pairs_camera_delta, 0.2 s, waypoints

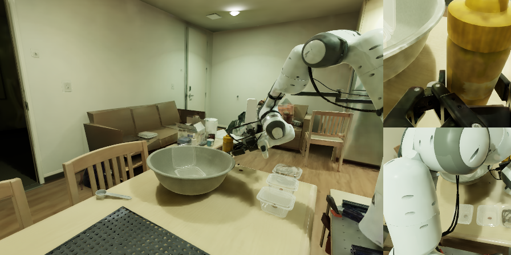R 195 137 1065, -89 34 30, 23 -22 95, 61. Camera 463, 2 -97 -23

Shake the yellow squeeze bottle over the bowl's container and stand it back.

position x=+31 y=-12 z=-12 rotation rx=+0.0 ry=+0.0 rz=-0.5 grip=+26
